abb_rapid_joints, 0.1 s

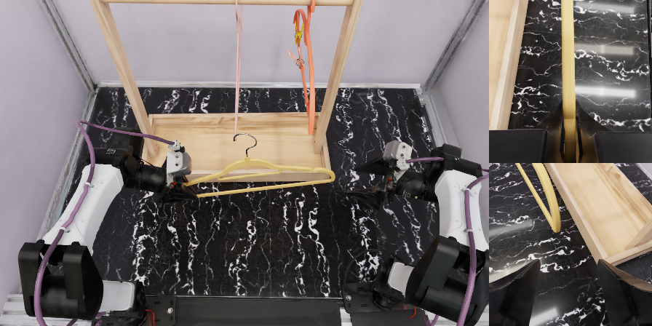R joints -27 68 50 -73 -78 -95, 226 -242 197, 44 87 -21, 90 -43 8, 65. L joints -8 78 60 -59 61 72, 228 143 174, 0 -88 -47, -100 -2 4, 6. Camera -182 40 960, 53 -3 -85, -7 -100 -1
T_ROB_R: MoveAbsJ [-26.9,67.6,49.7,-72.7,-77.8,-94.8], vmax, fine, tool0;
T_ROB_R: g_MoveTo 65.1;
T_ROB_L: MoveAbsJ [-7.6,77.7,59.9,-59.0,61.5,71.7], vmax, fine, tool0;
T_ROB_L: g_MoveTo 5.7;

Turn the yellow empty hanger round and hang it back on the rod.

T_ROB_R: MoveAbsJ [-22.7,70.4,51.4,-70.6,-77.2,-91.0], vmax, fine, tool0;
T_ROB_R: g_MoveTo 64.8;
T_ROB_L: MoveAbsJ [-7.6,77.7,60.0,-59.0,61.5,71.9], vmax, fine, tool0;
T_ROB_L: g_MoveTo 0.0;
